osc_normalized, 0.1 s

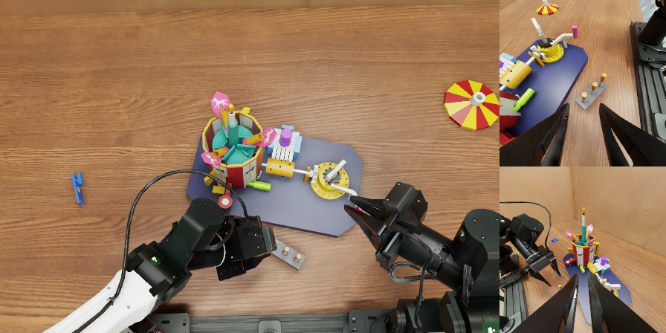R 183 -125 256, 61 73 -30, 77 -64 -1, 14. L 154 15 89, 18 -75 -64, -98 -22 -2, 42. Camera 30 36 886, 33 -1 -94, -2 -100 0

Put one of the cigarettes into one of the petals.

[0.000, 0.000, 0.000, 0.000, 0.000, 0.000, 0.69, -0.001, -0.012, -0.014, 0.013, -0.004, 0.003, 0.06]
